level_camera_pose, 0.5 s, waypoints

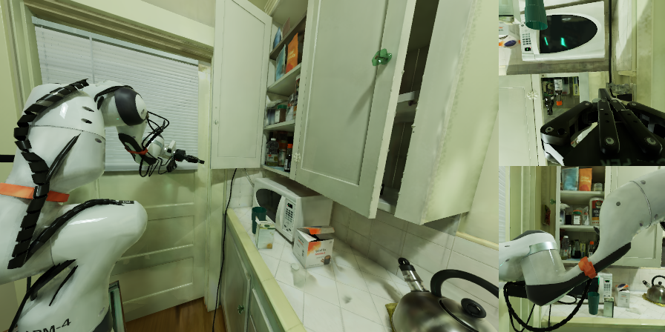R -296 115 921, 94 26 24, -24 -4 97, 0. Camera 496, 1 13 99, 100 -7 0
R426529480594526524476496597000

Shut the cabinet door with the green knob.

R441531488595526519480500598000
